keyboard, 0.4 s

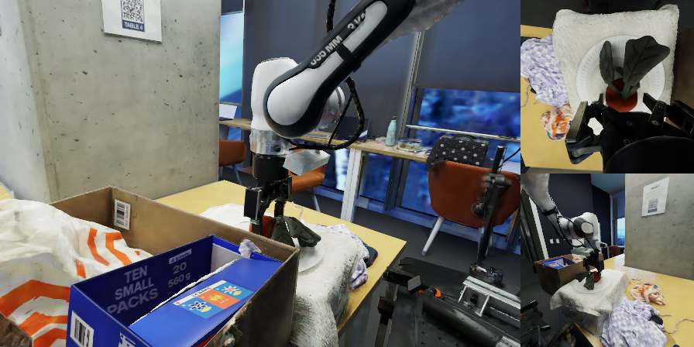R 33 306 609, 2 100 -3, -54 -1 -84, 89. Camera 506, 1 29 96, 100 -5 0

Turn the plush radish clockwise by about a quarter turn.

> f12
